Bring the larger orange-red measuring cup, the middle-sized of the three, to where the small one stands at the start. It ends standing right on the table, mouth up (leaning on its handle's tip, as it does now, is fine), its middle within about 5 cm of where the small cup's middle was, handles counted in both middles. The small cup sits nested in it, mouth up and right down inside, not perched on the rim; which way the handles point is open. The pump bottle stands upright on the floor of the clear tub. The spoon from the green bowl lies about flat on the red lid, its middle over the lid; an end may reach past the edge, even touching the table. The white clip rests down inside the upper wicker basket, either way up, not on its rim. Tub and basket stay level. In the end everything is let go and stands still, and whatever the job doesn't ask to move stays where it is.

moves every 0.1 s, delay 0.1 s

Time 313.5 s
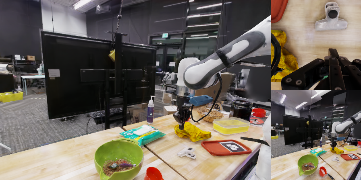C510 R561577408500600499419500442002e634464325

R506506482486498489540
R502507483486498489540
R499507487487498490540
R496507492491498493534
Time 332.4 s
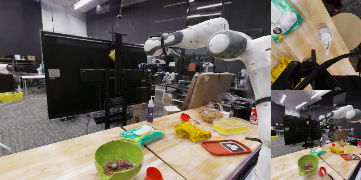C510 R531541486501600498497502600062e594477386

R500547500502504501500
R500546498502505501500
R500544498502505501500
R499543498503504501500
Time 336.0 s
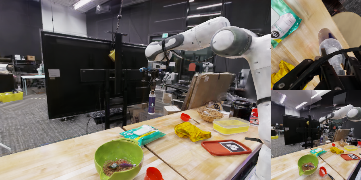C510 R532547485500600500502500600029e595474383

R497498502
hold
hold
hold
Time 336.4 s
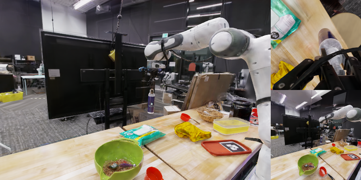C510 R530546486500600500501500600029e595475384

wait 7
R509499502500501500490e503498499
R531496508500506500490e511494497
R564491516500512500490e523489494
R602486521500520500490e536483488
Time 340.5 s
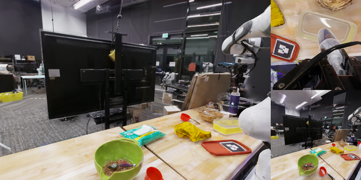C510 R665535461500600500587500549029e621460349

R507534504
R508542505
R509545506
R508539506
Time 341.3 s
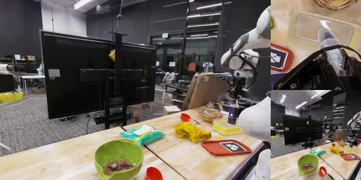C510 R668556463500600501588499547029e623461354

R502523501
R502514502
R502509502
R502506502
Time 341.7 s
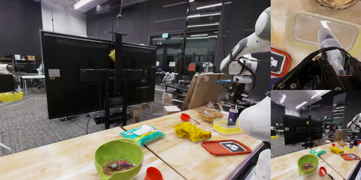C510 R668564462500600500588500547029e624461356

R501504502
R501503502499498500533
R501502502499498500533
R501502502499498500533
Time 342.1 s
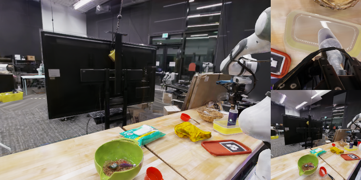C510 R668564462500600501588499547033e624461356

R501502501499498500525
R501502501499498500517
R501502501499498500508
R501502501
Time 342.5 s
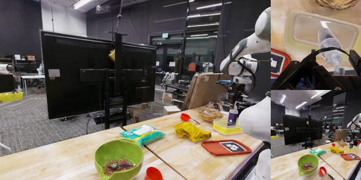C510 R668564463500600501588499547062e624461356

R501502501
R501501501
hold
hold
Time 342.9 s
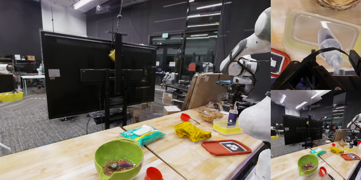C510 R668565463500600500587500549062e625461357

hold
hold
R501487499
R500475498
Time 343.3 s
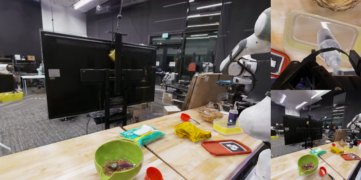C510 R668565463500600500587500549062e625461357

R500464498
R499457496
R498453494499500500479
R498453493499500500479
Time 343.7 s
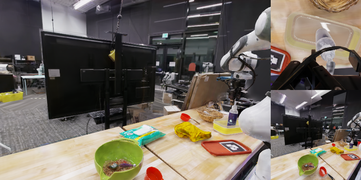C510 R669556465500600500587500549060e624461356

R498454493499500500483
R498455493499500500492
R498468494
R498481494
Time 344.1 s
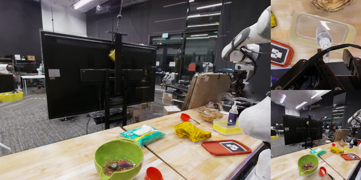C510 R669543464500600500587500549042e623461354

R498492494
R498498494
R498499494
R498499494
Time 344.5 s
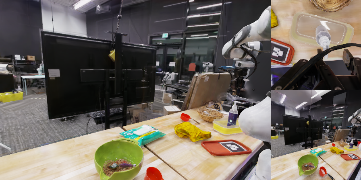C510 R669540464500600500587500549042e623461353

R498499495
R499498496
R499498497
R499498498
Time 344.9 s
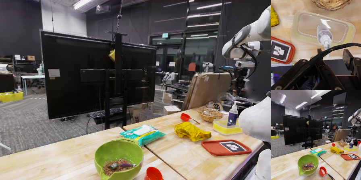C510 R669540463500600499587500549042e623461353

hold
hold
hold
R500502499
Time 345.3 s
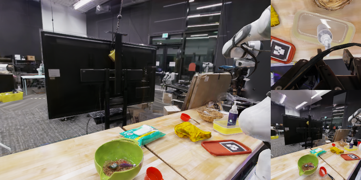C510 R669539463500600499587500549042e623461353

R500502499
R500502499
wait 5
R489503492501499500500
R478506483501497500500
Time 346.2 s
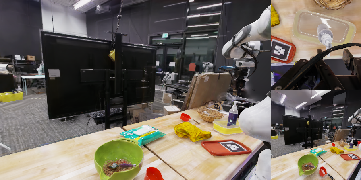C510 R668540463500600499587501549042e623461352

R469508476502496500500
R463508472503496500500
R461509471504496501500
R461509471504497501500
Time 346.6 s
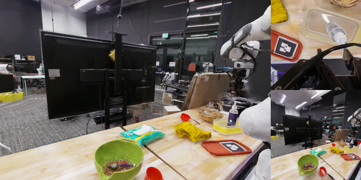C510 R661542456500600497585501552042e620460345

R461510471504497501500
R460510473504497502500
R460511473505498502500
R460510474505498502500
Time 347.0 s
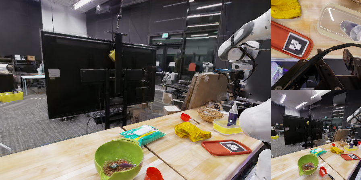C510 R650545446500600497583502556042e615461334

R460510474505498502500
R460509474505498502500
R460509474505499502500
R460509475505499502500
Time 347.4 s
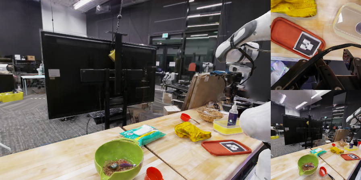C510 R639548437499600498580502560042e612464323

R460509475505499502500
R460509475505500502500
R460508475505500502500
R460508474505500502500
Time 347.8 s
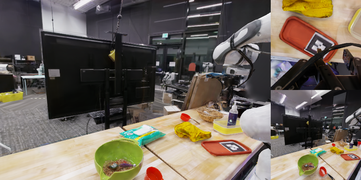C510 R630551430498600499577502564042e610467313

R460507473505500502500
R459507472504500502500
R459507472504500502500
R459506471503499502500
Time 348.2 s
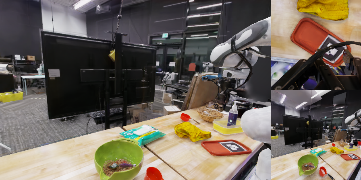C510 R618555421497600501574501567042e609474301

R460506470503499502500
R460506469502500502500
R460506469502500502500
R459506469502500503500
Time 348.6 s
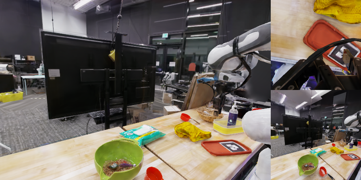C510 R607558412497600502572501570042e611481291

R459505469503499503500
R459505469503499503500
R460505469503499502500
R460505469502500502500
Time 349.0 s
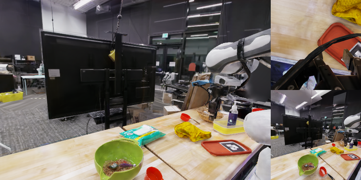C510 R596561403496600503569501573042e616489283

R460506469502500502500
R460506469502500503500e514533478
R460506469502499503500e512533479
R460505469502499503500
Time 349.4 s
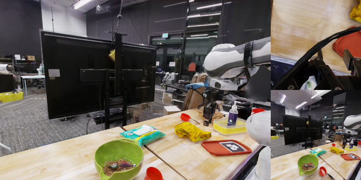C510 R586564396495600504566500575042e621496277

R461505470502499502500
R460505469502499503500
R459506468501499503500e507530485
R459506468501499503500e502531485
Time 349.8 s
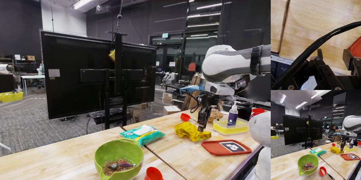C510 R574567386494600505563500578042e626504273

R460506469
R460505470502500502500
R458503468501499502500
R455503466501498502500e499524491
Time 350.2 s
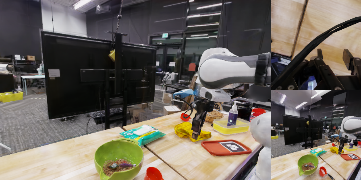C510 R565571378493600506561499579042e628510270

R454503465500498502500e495524491
R454503466500498502500
R455503468501499502500
R455503467501499502500e492519493
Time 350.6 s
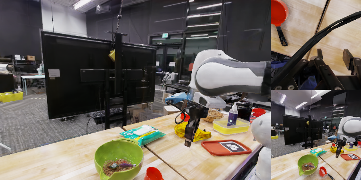C510 R554573369492599506557499582042e630515268

R454504464500498502500e492517494
R454505463500498502500
R456505466500498502500
R460504468
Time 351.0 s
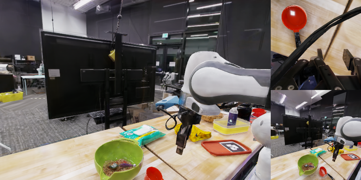C510 R543576361491599507554499584042e629519267

R465503472499499501500e489512496
R472501479e489512496
R475501481
R477500484499501502500
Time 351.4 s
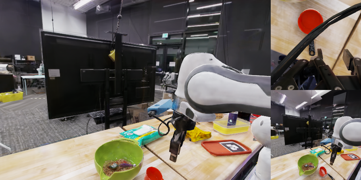C510 R536578355490599507552499586042e629521266

R477500485
R478500486
R479500487499501501500
R479500488
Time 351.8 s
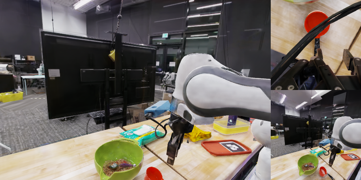C510 R534578352490599507551499586042e628522266

R479500488
R479500488e487509497
R481499489e488509497
R483499491
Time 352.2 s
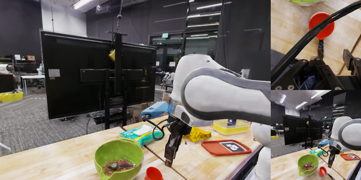C510 R531579350490599508550499586042e628522266

R485498493
R486498493
R487498493
R487498493
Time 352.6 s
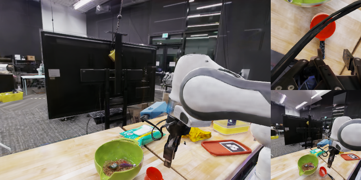C510 R531579350490599507551499586042e627523266

R489499494
R492499497
R496500499
hold
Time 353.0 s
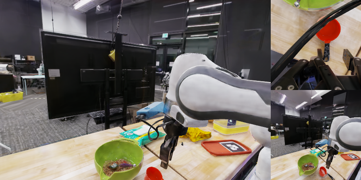C510 R528579348489599507552500585042e624524265

hold
hold
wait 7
R506511496500498501500
R512522494
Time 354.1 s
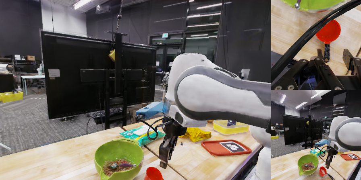C510 R527579348489599507552500585042e624525265

R516532492501497500500
R519537494502497500500
R512534501504498501500e524506502
R505531506504499502500e515501502
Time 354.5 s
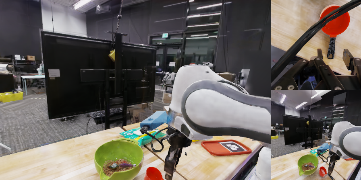C510 R532587344490599504550502587042e629526265

R499528508503500502500
R496527508
R495524507
R495521506
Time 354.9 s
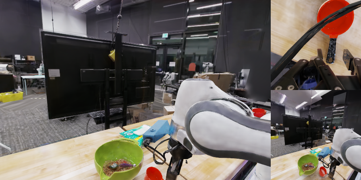C510 R532596345489599506550501587042e633529265

R496515505
R496511504
R496507504e495483502
R496505503e495482503
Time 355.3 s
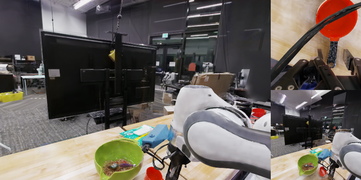C510 R532600345489599507551500586042e632530265

R497504503500498500460
R497504502500498500460
R497504503500498500461
R498503503501498500471
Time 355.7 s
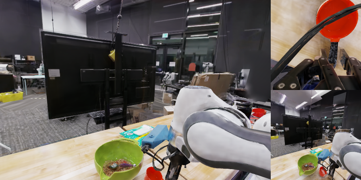C510 R532600346488599507551500586025e632528265

R498503502500498500480
R499503501500498499484
R500503501500499499484
R501503501500499499484
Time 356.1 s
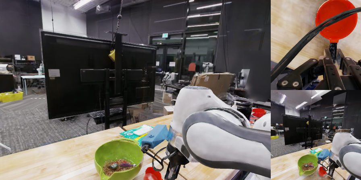C510 R531600346487599507550500587016e632526265

R501503500
R502503500
R502503500
R502503500
R502490500
R502478500
R502465500
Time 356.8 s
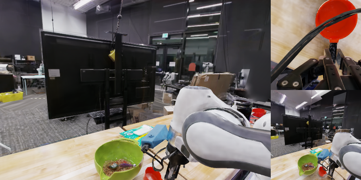C510 R531600346487599507549500587016e632525266

R500456498
R500452495
R501451495
R502452495
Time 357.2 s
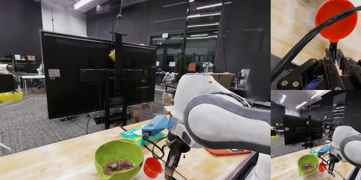C510 R531589347487599507549500587016e632523266

R502452496
R502464496
R503476496e495508497
R504486496500502498490e496511497
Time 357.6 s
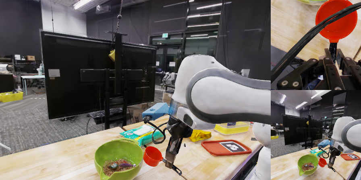C510 R530579347487599506548501588016e632520267

R505491496500502498490
R505491497501502498490
R505491497
R503491498
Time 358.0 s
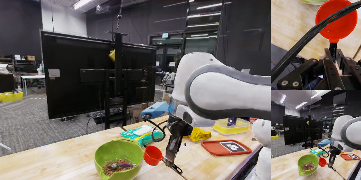C510 R531578347488599505548501588016e631520267

R502493499
R501496500
hold
hold
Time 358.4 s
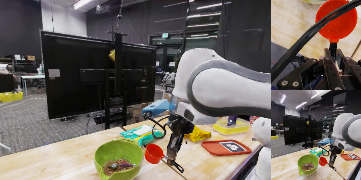C510 R531576346489599507549500587016e631523266

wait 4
Re500496501
R499500499499498500490e500495501
R499499499499497500490e500493502
R498497499499494500490e500489503
R496494499499491500490e499486504
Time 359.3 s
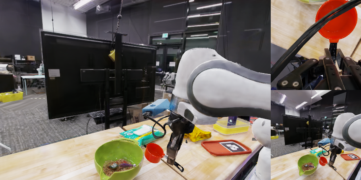C510 R531575347488599508549499587016e631523266

R495491500499488500490e498481505
R493489500499485501490e497476506
R491487501499483501490e496472508
R489486503499481501490e495469509
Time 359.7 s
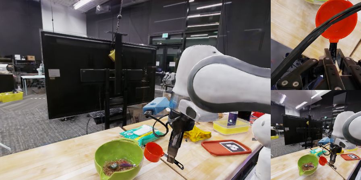C510 R531573346488599507541499591016e631522266

R488484506499479502490e494465511
R486483508499477502490e493462512
R486481509499476503490e493460514
R485480510499475503490e493458516
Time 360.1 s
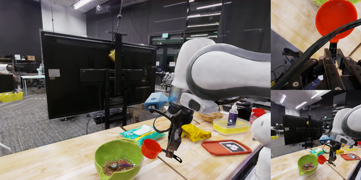C510 R529569347486599505524499597016e630516268

R484479512500473503490e493456518
R484478514500472503490e492455520
R484477516501471504490e492454523
R483477519501470504490e491453525
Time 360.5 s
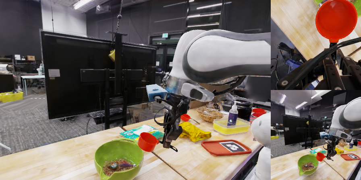C510 R526562350483599502500498600016e628507271

R484477522501469504490e491453527
R484477525502469504490e490453530
R484477529502468505490e490453532
R484477532503467505490e490453535
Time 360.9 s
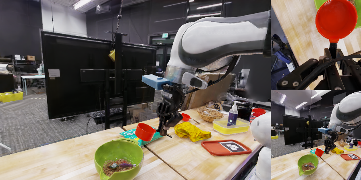C510 R524554357479598500473494596016e626498276

R485478535503467506490e490454537
R487479538504467506490e490455540
R488480542505467506490e490456542
R489482545505467505490e490457544
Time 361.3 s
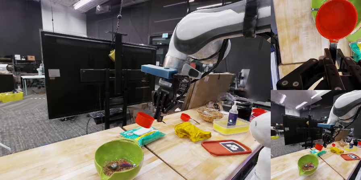C510 R521547367474597498446488583016e623488284

R491484549506467505490e489459546
R492487552507467505490e489461548
R494489556508467505490e490463549
R496492558508467505490e490466551
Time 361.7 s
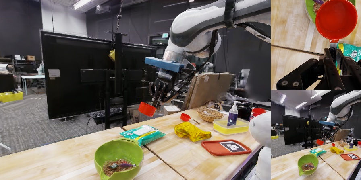C510 R522540382471596497425479562016e621478294

R499495560509468505490e491468552
R501498562509468504490e491471553
R504502564510469504490e491473554
R506505565511469503490e491476554
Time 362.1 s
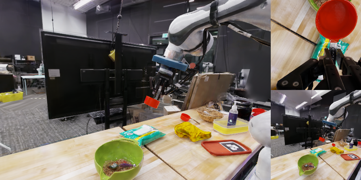C510 R524537400467594497411471536016e619470306

R509509566511469502490e492479554
R512512566511470501490e492481555
R514515566511470501490e493484555
R516519566512471500490e493486554
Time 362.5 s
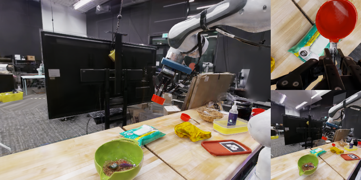C510 R531537420466594499406466507016e617465319

R519522565512471500490e493489554
R521525563512471499490e494491553
R523527561511472498490e494493552
R525529560511472497490e494495552
